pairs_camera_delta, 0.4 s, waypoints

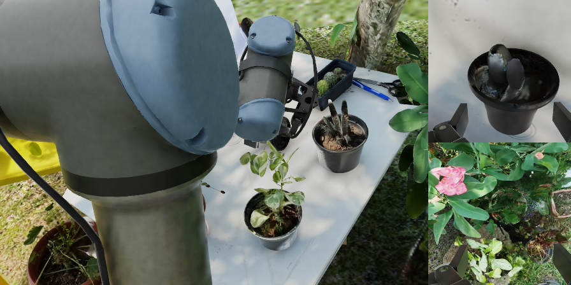R 535 -47 281, 39 25 89, 90 8 -42, 88. L 108 -31 945, 6 45 89, -43 81 -39, 87. Camera 713, -24 -67 -71

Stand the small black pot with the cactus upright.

L: position x=+4 y=+3 z=+2 rotation rx=+0.1 ry=+0.0 rz=+0.0 grip=+1
